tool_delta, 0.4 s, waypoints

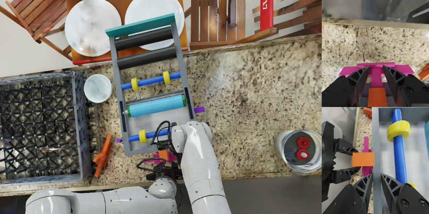R -59 941 -150, -28 93 -25, -19 20 96, 16. L -91 987 -233, -4 98 21, -98 0 -17, 42. Camera 1101, -12 99 0, 99 12 0

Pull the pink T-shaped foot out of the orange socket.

R500500501499500500484 L490499499499490499499
